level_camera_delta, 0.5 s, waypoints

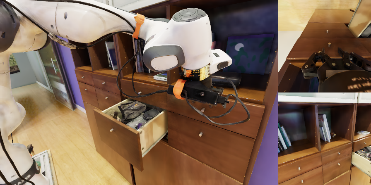R 225 256 477, 33 86 39, -73 -3 68, 62. Camera 571, -3 37 93, 100 9 0

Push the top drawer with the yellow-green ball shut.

R510504501498500498499
